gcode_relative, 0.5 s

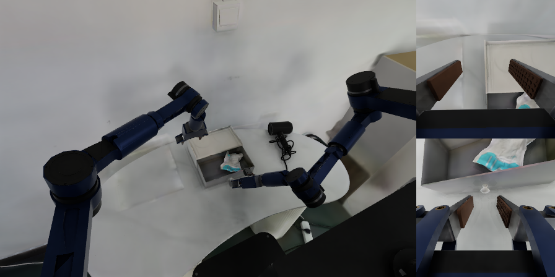R 381 -62 40, 56 19 -81, -5 -96 -26, 40. L 612 52 136, 47 -3 -88, -6 -100 0, 74. Camera 18 237 799, 62 -29 -73, -42 -91 0

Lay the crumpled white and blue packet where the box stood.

T1 G91 G1 X-17.7 Y1.3 Z19.6 A0.0 B0.0 C0.0 S41.6
T2 G91 G1 X0.0 Y0.0 Z0.0 A0.0 B0.0 C0.0 S74.9
